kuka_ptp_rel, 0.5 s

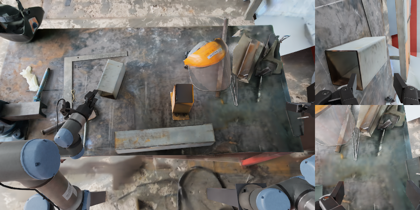R joints -73 -53 -112 -77 81 16, 367 -567 423, 48 -1 -88, -3 -100 0, 88. L joints -87 -111 -144 47 72 -76, 534 312 157, 86 -26 -44, 39 -22 89, 56. Camera 81 -9 1226, 34 -1 -94, -2 -100 0

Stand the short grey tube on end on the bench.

L: PTP_REL {A1 -3.79, A2 -8.74, A3 3.15, A4 8.50, A5 4.34, A6 -6.45}
L: GRIP(55.2)
